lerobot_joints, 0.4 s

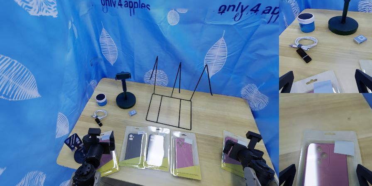R joints 29 -9 -14 124 -31 -45 -27, 401 -408 47, 68 -33 -65, -42 -91 2, 89. L joints -31 4 2 -125 5 26 1, 446 235 84, 93 -4 -37, -4 -100 1, 89. Torso joints -345. Base. Camera 159 60 708, 66 0 -75, 1 -100 0
{"right_j1.pos": 29.4, "right_j2.pos": -9.1, "right_j3.pos": -13.8, "right_j4.pos": 124.5, "right_j5.pos": -30.9, "right_j6.pos": -45.1, "right_j7.pos": -26.8, "right_grip.pos": 99, "left_j1.pos": -30.9, "left_j2.pos": 4.4, "left_j3.pos": 1.8, "left_j4.pos": -124.9, "left_j5.pos": 4.5, "left_j6.pos": 25.7, "left_j7.pos": 1.2, "left_grip.pos": 99, "t1.pos": -345.0, "forward.pos": 0.0, "left.pos": 0.0, "turn_left.pos": 0.0}

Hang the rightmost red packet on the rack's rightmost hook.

{"right_j1.pos": 29.2, "right_j2.pos": -8.8, "right_j3.pos": -14.8, "right_j4.pos": 124.2, "right_j5.pos": -32.1, "right_j6.pos": -45.5, "right_j7.pos": -26.6, "right_grip.pos": 100, "left_j1.pos": -30.9, "left_j2.pos": 4.4, "left_j3.pos": 1.8, "left_j4.pos": -124.9, "left_j5.pos": 4.5, "left_j6.pos": 25.7, "left_j7.pos": 1.2, "left_grip.pos": 99, "t1.pos": -345.0, "forward.pos": -0.1, "left.pos": 0.3, "turn_left.pos": 0.0}
